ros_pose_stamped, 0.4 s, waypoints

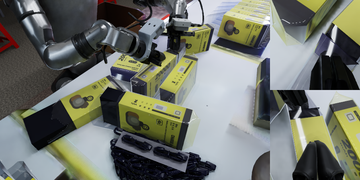R 318 63 110, 26 77 -59, 97 -23 12, 0. L 320 135 80, 37 -60 -71, -77 -62 12, 0. Camera 567 -354 446, -48 53 -70, 78 63 -5
right_pose: {position: {x: 0.3178, y: 0.0634, z: 0.1098}, orientation: {x: -0.681, y: -0.574, z: -0.388, w: 0.237}}
right_gripper: {position: 0.0000}
left_pose: {position: {x: 0.3198, y: 0.1345, z: 0.0796}, orientation: {x: 0.844, y: -0.380, z: 0.314, w: 0.213}}
left_gripper: {position: 0.0000}

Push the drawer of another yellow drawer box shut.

right_pose: {position: {x: 0.3088, y: 0.0582, z: 0.0884}, orientation: {x: -0.702, y: -0.570, z: -0.352, w: 0.242}}
left_pose: {position: {x: 0.3166, y: 0.1098, z: 0.0843}, orientation: {x: 0.831, y: -0.392, z: 0.317, w: 0.236}}
